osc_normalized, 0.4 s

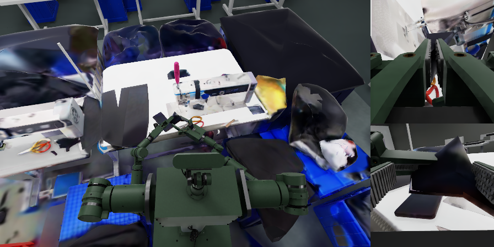R 566 89 77, 60 80 4, 79 -59 -14, 83. L 580 122 83, 79 -60 -14, -12 -37 92, 5. Camera -188 42 1182, 55 -1 -83, -3 -100 -1

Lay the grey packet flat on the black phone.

[-0.157, -0.229, -0.033, -0.115, 0.065, -0.107, -1.00, -0.278, 0.242, -0.013, -0.067, 0.076, 0.022, 1.00]
